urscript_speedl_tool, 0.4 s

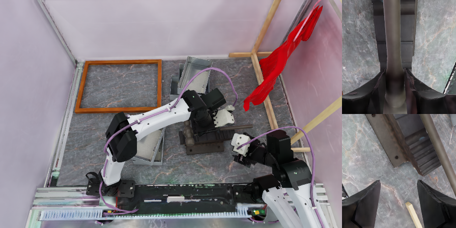R 242 828 295, -63 60 49, 38 -32 87, 55. L 109 843 378, 34 94 4, 9 1 -100, 26. Camera 998, -1 88 48, 100 2 0

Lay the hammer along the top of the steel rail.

speedl(in_tool([0.000, 0.000, 0.000, 0.00, 0.00, 0.00]), a=5) # right
rq_move(94) # right
speedl(in_tool([-0.006, 0.000, 0.015, 0.00, 0.01, 0.01]), a=5) # left
rq_move(255) # left
